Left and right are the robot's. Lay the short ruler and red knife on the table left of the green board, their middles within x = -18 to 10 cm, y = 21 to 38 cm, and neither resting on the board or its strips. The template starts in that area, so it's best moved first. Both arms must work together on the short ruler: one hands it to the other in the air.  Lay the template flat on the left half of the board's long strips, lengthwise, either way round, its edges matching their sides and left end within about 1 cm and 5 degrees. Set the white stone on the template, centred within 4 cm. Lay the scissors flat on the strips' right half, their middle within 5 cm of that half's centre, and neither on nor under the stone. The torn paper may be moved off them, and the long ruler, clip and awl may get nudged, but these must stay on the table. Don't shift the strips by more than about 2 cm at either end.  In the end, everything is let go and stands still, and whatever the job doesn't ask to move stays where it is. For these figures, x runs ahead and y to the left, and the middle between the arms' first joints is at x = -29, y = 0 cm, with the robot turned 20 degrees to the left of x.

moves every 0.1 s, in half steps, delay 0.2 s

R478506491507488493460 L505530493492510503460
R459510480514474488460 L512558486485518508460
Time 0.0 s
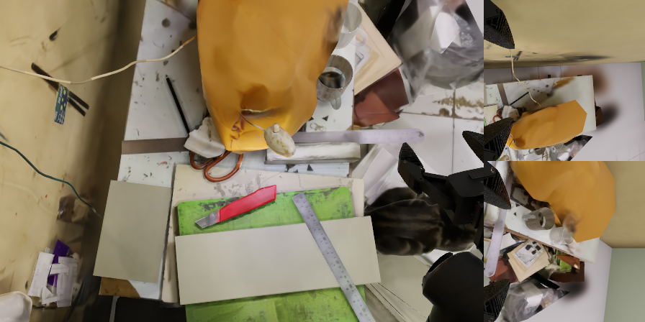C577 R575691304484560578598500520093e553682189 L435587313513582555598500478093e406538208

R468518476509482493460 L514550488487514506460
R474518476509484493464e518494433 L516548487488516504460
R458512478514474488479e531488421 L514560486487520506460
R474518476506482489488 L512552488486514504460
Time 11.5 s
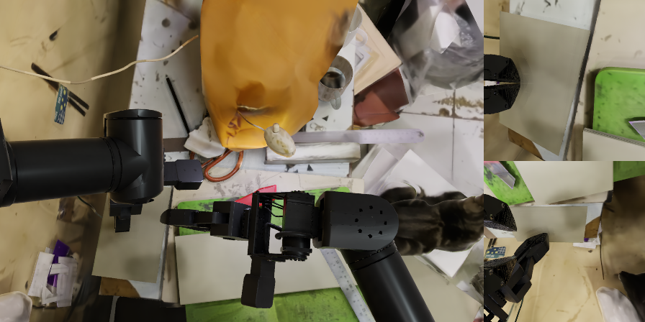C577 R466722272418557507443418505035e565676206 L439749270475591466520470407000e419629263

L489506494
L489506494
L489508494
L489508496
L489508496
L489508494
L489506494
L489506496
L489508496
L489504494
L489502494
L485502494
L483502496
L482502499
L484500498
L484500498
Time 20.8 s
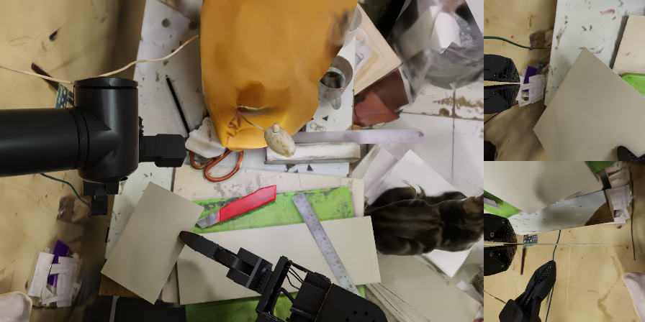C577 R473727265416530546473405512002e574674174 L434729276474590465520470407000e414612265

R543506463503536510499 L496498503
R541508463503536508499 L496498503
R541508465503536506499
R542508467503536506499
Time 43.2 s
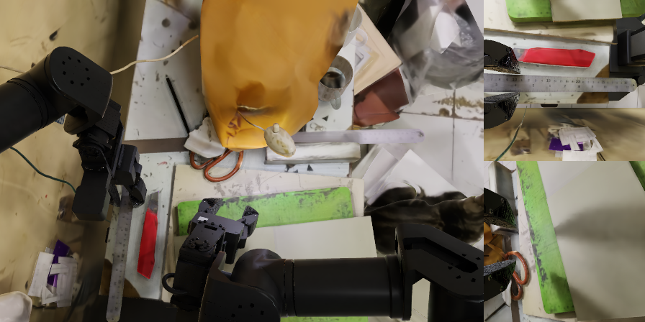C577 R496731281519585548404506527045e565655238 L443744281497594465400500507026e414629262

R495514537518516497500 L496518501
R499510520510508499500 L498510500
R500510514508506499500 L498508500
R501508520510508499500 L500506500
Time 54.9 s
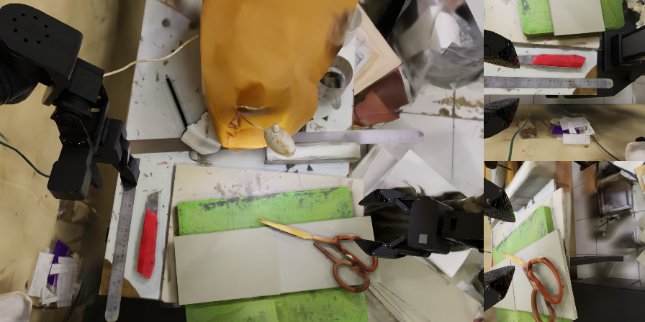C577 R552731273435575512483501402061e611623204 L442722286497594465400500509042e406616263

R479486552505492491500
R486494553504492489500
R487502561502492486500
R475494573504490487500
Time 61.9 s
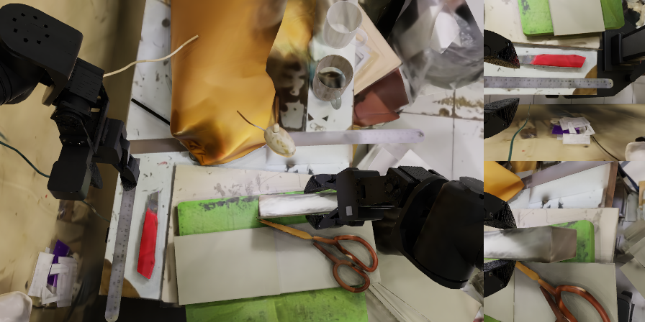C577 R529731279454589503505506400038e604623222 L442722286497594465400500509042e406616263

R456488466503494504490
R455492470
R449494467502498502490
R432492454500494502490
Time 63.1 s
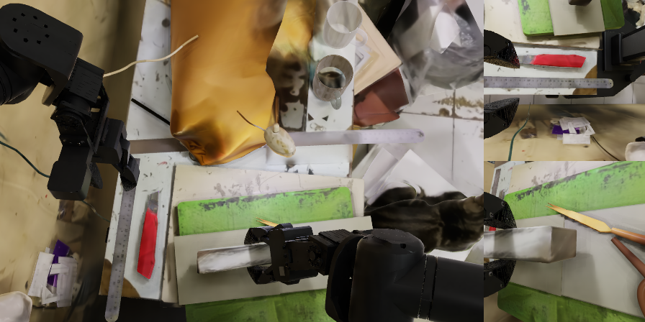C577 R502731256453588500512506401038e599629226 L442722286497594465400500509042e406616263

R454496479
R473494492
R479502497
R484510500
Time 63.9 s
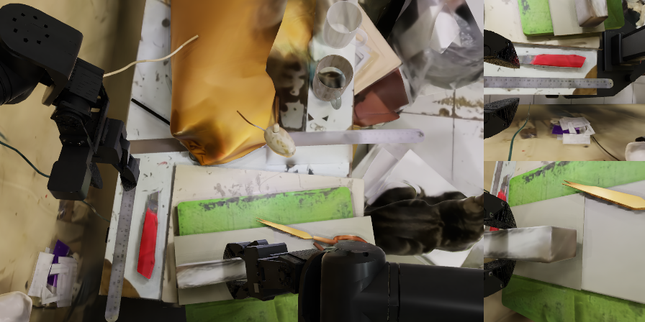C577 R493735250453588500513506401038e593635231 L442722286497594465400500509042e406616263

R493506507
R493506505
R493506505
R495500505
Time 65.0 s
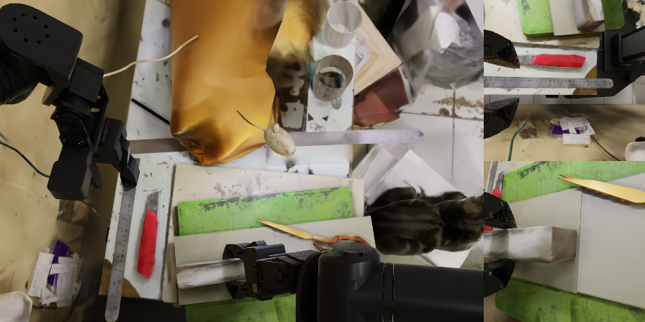C577 R492738249453588500513507401038e592637231 L442722286497594465400500509042e406616263

R499498504
hold
hold
hold
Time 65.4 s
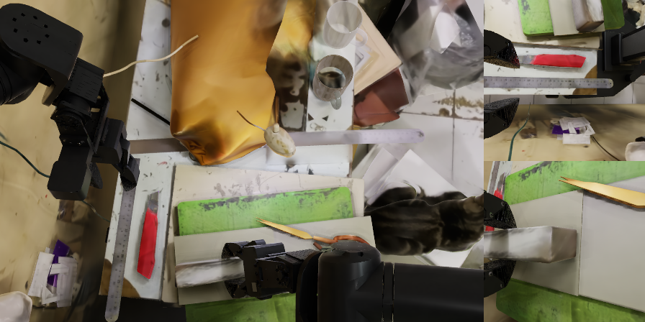C577 R492738250453588500513507401038e592637231 L442722286497594465400500509042e406616263

R500498500500498500524
R500498500500498500524
R502500500500500498522
R507508495499500496510
R503506493
R503504493
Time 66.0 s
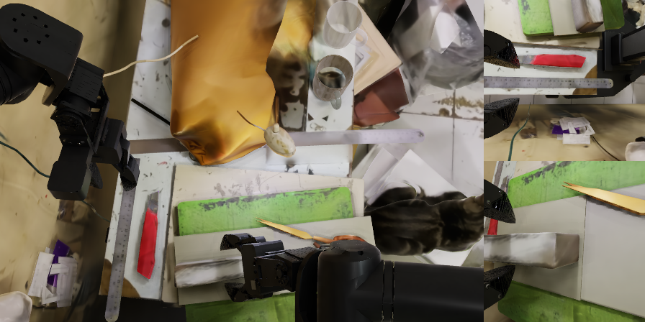C577 R491737251452588501513508401060e592637231 L442722286497594465400500509042e406616263

R501504496
R502502498
R518472499
R534442499
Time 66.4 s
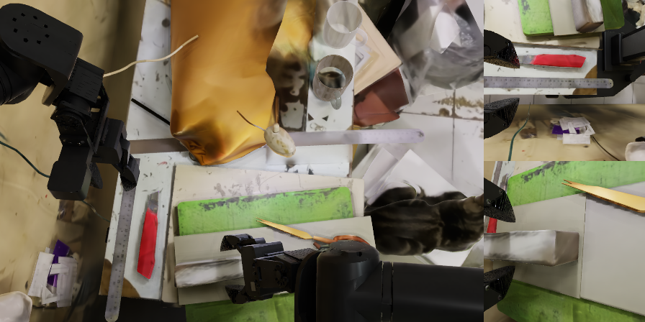C577 R491737250453588501514508401061e592636231 L442722286497594465400500509042e406616263

R554430510
R565432514
R576458519
R574480519
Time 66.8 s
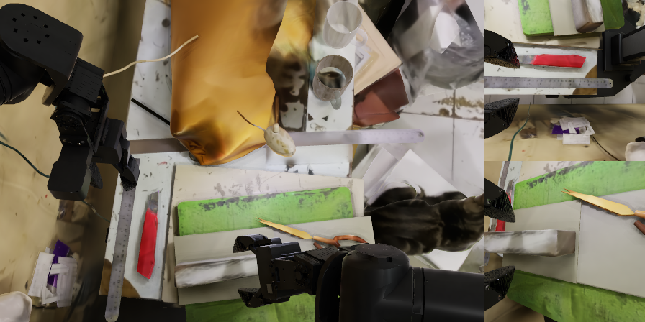C577 R499727250453588499514507401061e599630226 L442722286497594465400500509042e406616263

R575494517
R551498515
R551496515
R561492515
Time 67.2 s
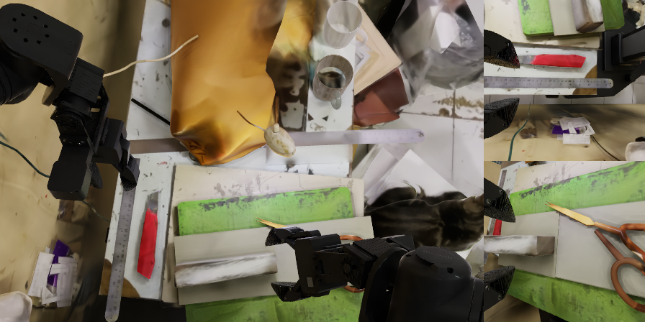C577 R513723253453588500514508401061e607622215 L442722286497594465400500509042e406616263

R580496522
R553498516
R553498514
R561492515
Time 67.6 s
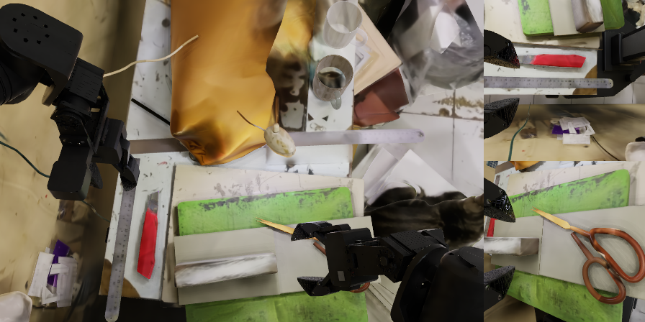C577 R524722255453588500514508401061e611619207 L442722286497594465400500509042e406616263

R576496521
R553496516
R543498514
R538496512
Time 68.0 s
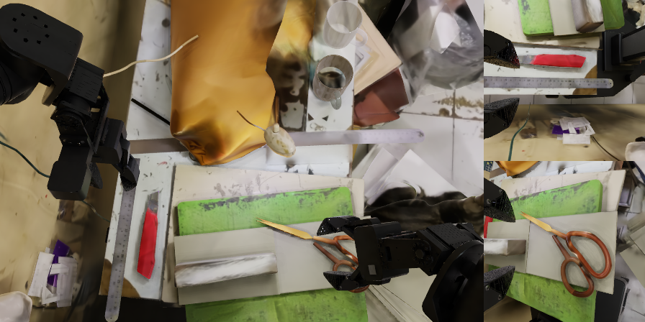C577 R535721257453588500514508401061e613617201 L442722286497594465400500509042e406616263

R540498512
R534496511
R528496510
R522496511
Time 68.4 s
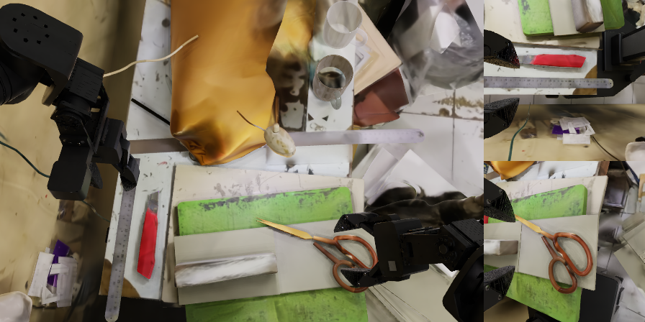C577 R541721258453588500514508401061e614616198 L442722286497594465400500509042e406616263

R518498509
R515498508
R515498508
R515496508
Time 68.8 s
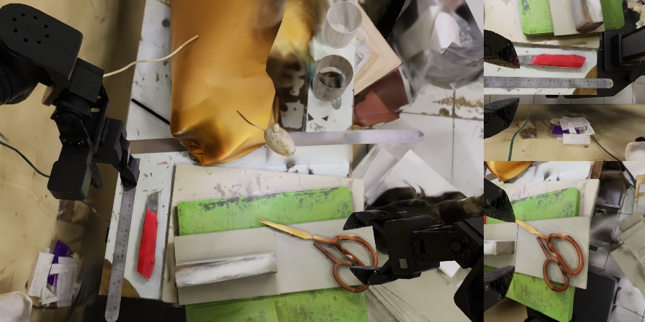C577 R546720259453588500514508401061e614615196 L442722286497594465400500509042e406616263

R515496508
R511498506
R505498505
R503498506
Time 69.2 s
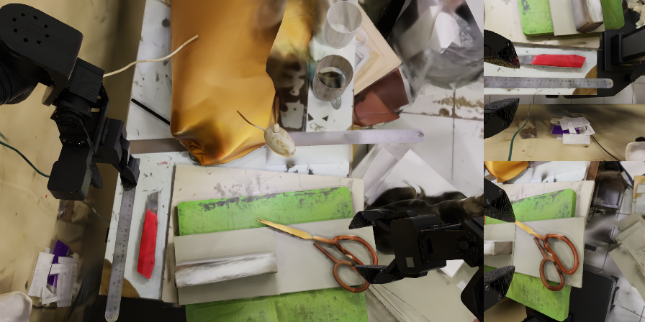C577 R548720259453588500514508401061e614615196 L442722286497594465400500509042e406616263

R503498506
R503498506
R501498504
hold
hold
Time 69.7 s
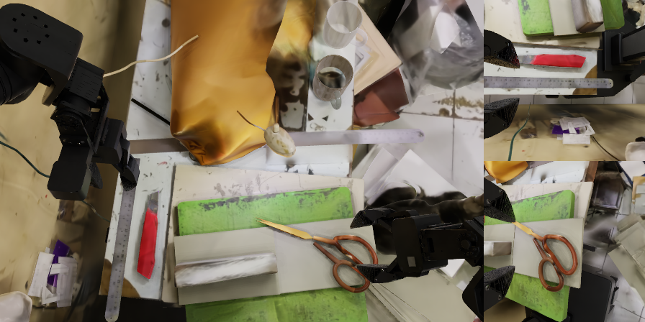C577 R548720260453588500514508401061e614615196 L442722286497594465400500509042e407616263

hold
Le521480507
Le542460512
L494500503e559452513
L490500503e564456511
L491498505e562462509
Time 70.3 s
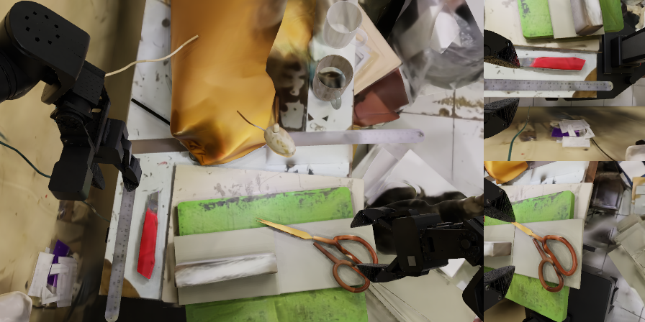C577 R548720260453588500514508401061e614615196 L443722286498594465400501508042e411612265

L494492511
L498492510
L501494508
L503496504
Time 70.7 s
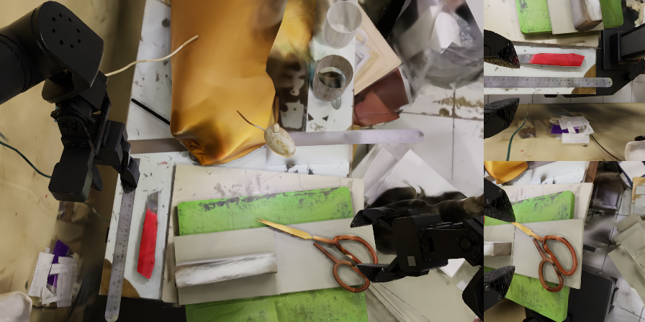C577 R548720260453588500514508401061e614615196 L442723285496593465400499509042e417608266

hold
hold
hold
hold
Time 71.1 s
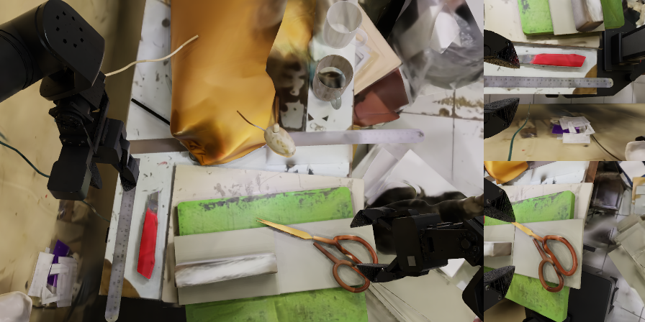C577 R548720260453588500514508401061e614615196 L442722286496594465400499509042e419606266

hold
hold
L501512522512494500460
L501524544526488500460
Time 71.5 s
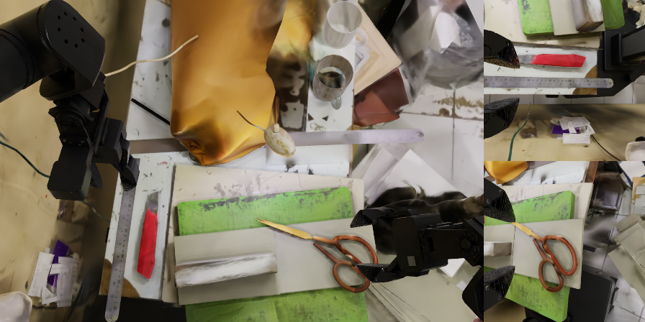C577 R548720260453588500514508401061e614615196 L442722286497594465400500509042e419605266

L495524549533488501467
L497524545533488501487e452476491
L498524543531488501500e454490491
L504524542530488499500
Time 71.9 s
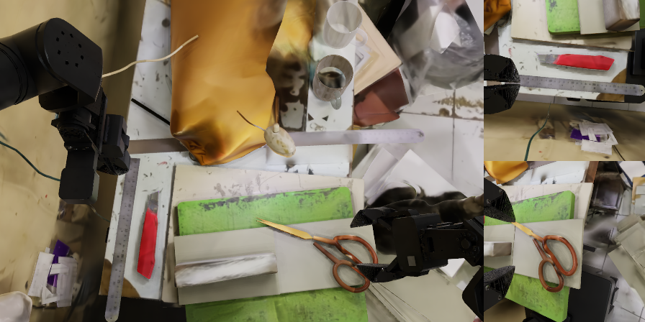C577 R548720260453588500514508401061e614615196 L442727296498599484400498501000e416601265

L505524544531488501500
L503526544533488501500
L501528544533488501500
L498530541531488501500
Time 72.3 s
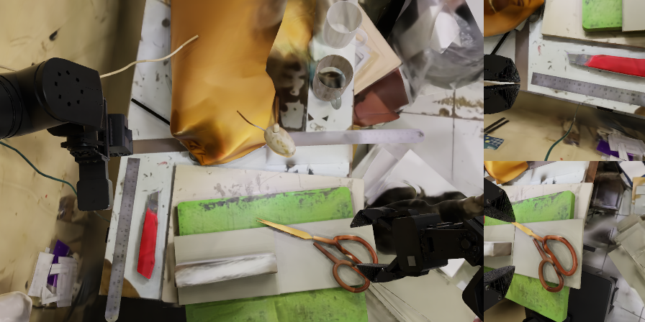C577 R548720260453588500514508401061e614615196 L442732307497600507400498490000e410600264

L498532539529488502500e490540501
L500534538529488502500e492548501
L503532534528488500500
L504528528522492501500
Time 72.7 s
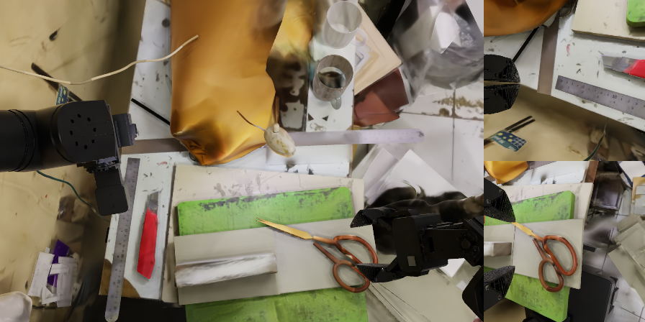C577 R548720260453588500514508401061e614615196 L442737318494595531402500481000e409604264

L505524519516494502500
L504514514510496500500
L503512510508498501500
L502510516510496500500
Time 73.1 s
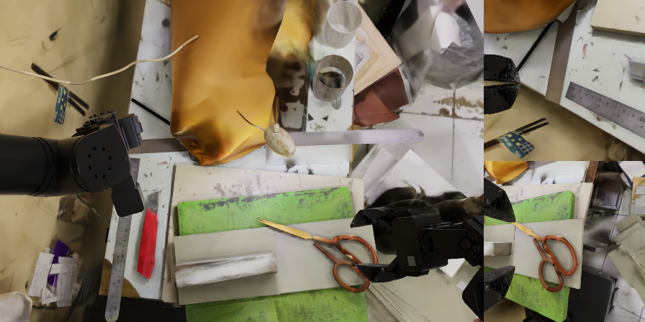C577 R548720260453588500514508401061e614615196 L442741324491589545403502475000e410611265

L504512514510496500500e495530497
L503510510508498501500e491530495
L499510508508496499500
L498508510508496499500
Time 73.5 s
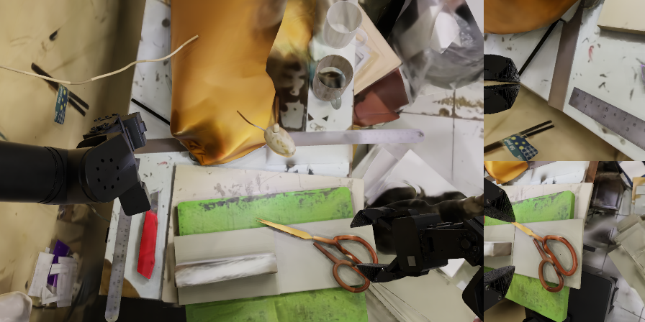C577 R548720260453588500514508401061e614615196 L442742327489586551404503473000e411616264

L500510510506496499500
L503508508506498499500
L505504503
L502504498
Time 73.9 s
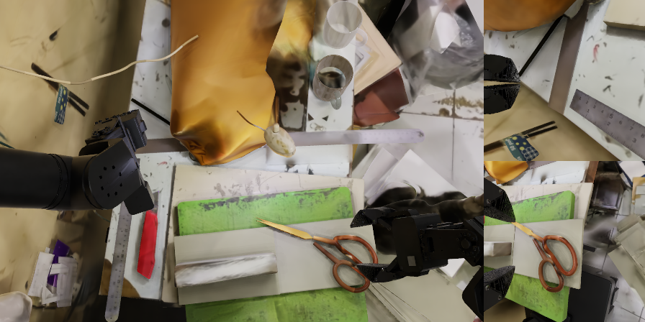C577 R548720260453588500514508401061e614615196 L442744329488583555405505471000e411619264

hold
hold
L507520505
L510536513
L515532518501502496500
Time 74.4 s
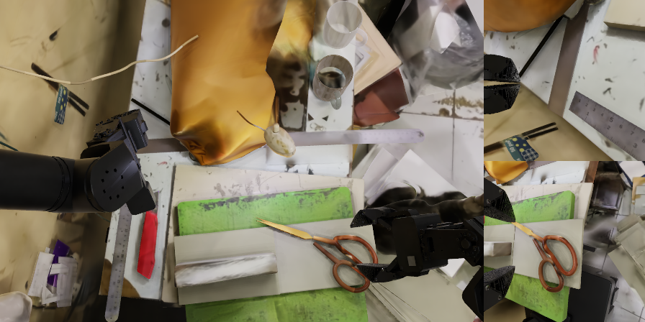C577 R548720260453588500514508401061e614615196 L442744330488582556405506471000e412621264

L517518522502502490500
L516506524502502486500
L513502522504502485500e478518491
L510500523504500485500e476520489
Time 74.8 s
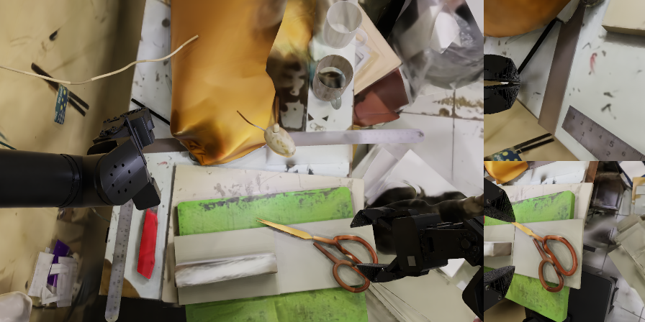C577 R548720260453588500514508401061e614615196 L446749333493582557404511473000e413626263

L513502520504500483500
L513500522504502485500
L513502518504502485500
L513500518504502485500
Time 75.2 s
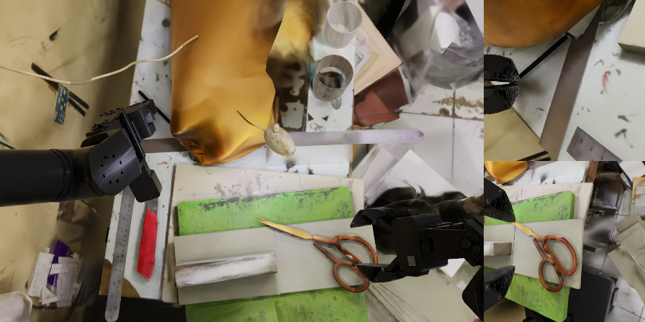C577 R548720260453588500514508401061e614615196 L450749337504581559406522475000e410629262

L511502517504500485500
L511500519504500485500
L513502516502502486500
L512502514502502488500
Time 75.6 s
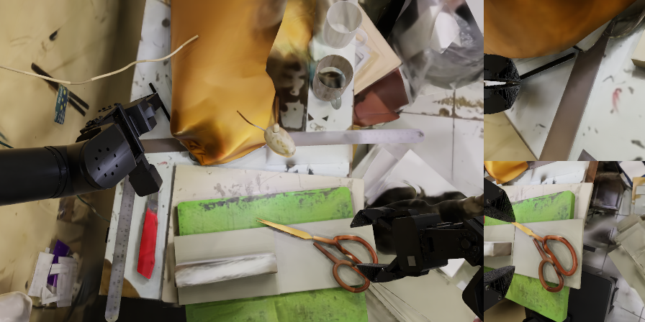C577 R548720260453588500514508401061e614615196 L453749341513578561408533478000e409632261

L510502515504500487500
L512502514504500485500
L512502514504502485500
L492498503500498500500
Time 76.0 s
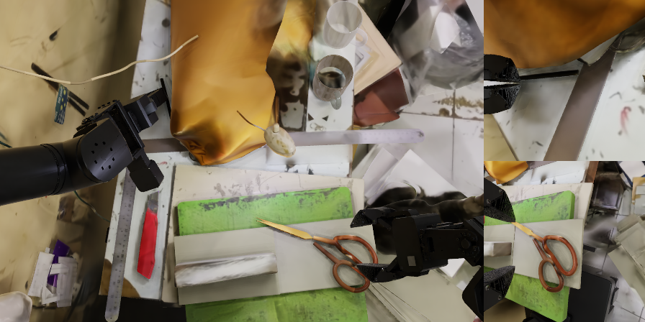C577 R548720260453588500514508401061e614615196 L457749344523575562411542481000e409634260

L473492492496494515500
L465486485492494526500
L463480485493494531500
L481482495497498519500
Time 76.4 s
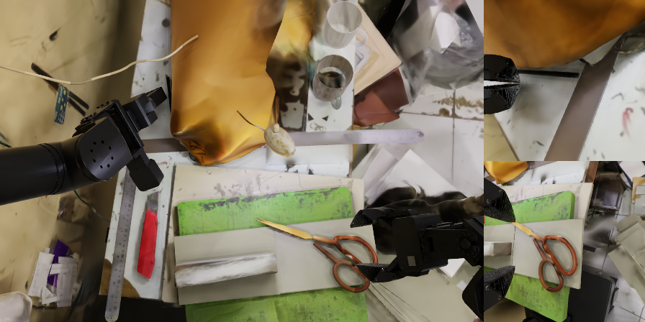C577 R548720260453588500514508401061e614615196 L455749343519576562411539479000e408633260

L489486492496500515500
L474490490495496521500
L479486493497496521500
L491490497500500510500
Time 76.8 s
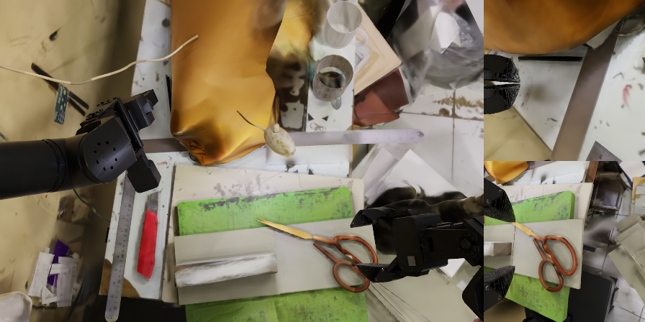C577 R548720260453588500514508401061e614615196 L450747341505581559406524474000e409628262

L491492497499500508500e496496501
L485492496498498510500
L487492496498496510500
L490492498498498510500
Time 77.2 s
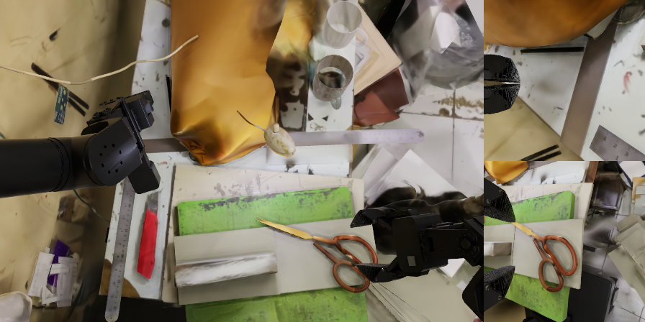C577 R548720260453588500514508401061e614615196 L447745340497582557405515473000e411626263

L490492498498498510500
L487492496498498510500
L491494497499498506500
L498496500
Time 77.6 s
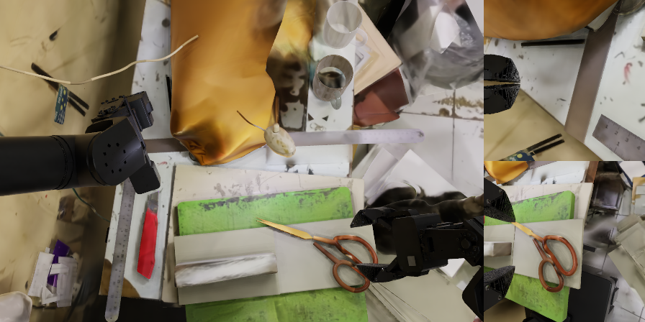C577 R548720260453588500514508401061e614615196 L445744339490582556405508472000e412625263

L496498501e493504497
Le493504497
hold
hold
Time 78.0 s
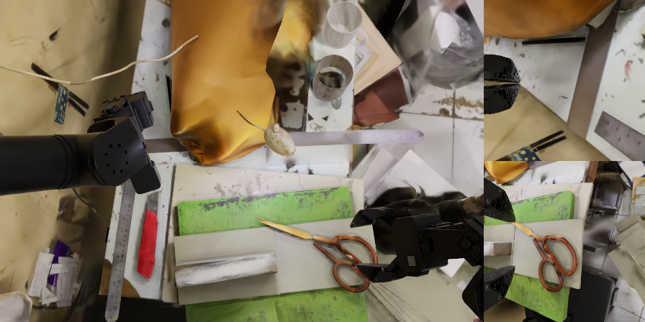C577 R548720260453588500514508401061e614615196 L444743339488582556404506471000e412624263

hold
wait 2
L500488476484506500540
L501476451469512499540
L497458456467512497535
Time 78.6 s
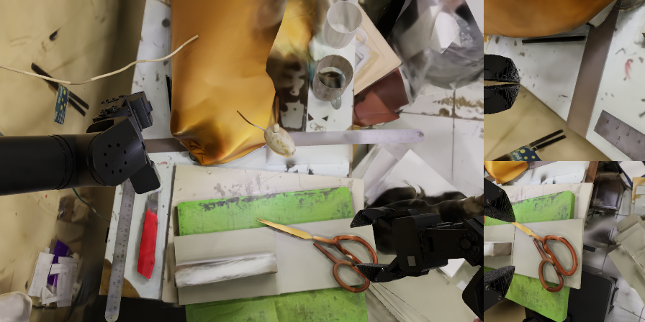C577 R548720260453588500514508401061e614615196 L444744337488584553404505472003e411623263

L497456456467512497517
L499458454467514497506
L497458456467512497500
L496458458467512497500
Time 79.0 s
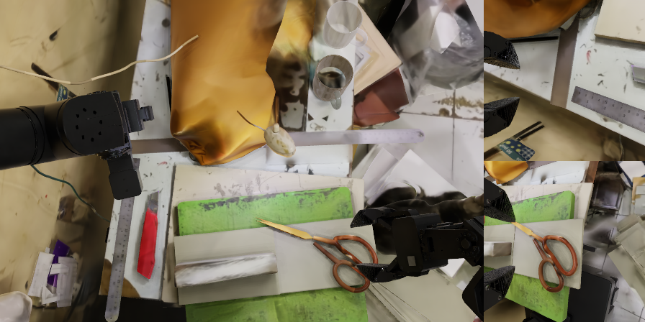C577 R548720260453588500514508401061e614615196 L444739324494595531402500481040e406613264

L498460458469512497500
L497460456469512499500
L501462453467514499500
L502464461469512499500
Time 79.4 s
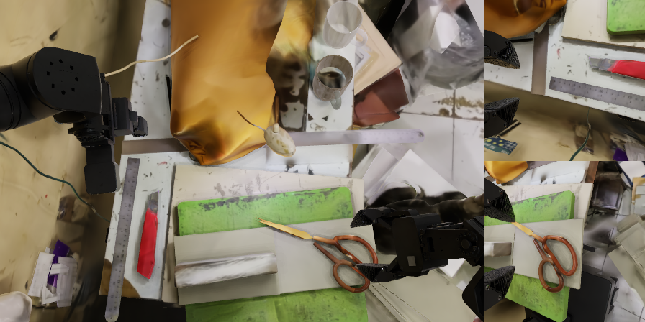C577 R548720260453588500514508401061e614615196 L443732313497600506400498490041e406608264

L501472469475508498500
L500482472480508499500
L500490486490504500500
L502492490492502499500
